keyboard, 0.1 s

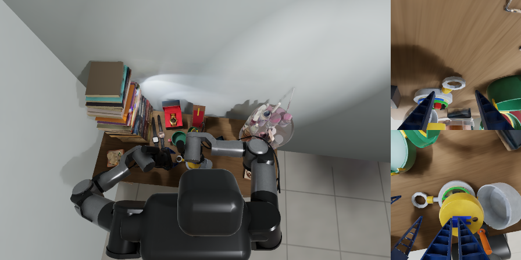R -4 1135 203, -1 100 -2, 95 1 -33, 7. L -101 1196 229, 46 88 14, -29 0 96, 58. Camera 1239, 1 95 32, 100 -1 0

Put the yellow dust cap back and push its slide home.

R> a1 f1 x7 L> x1
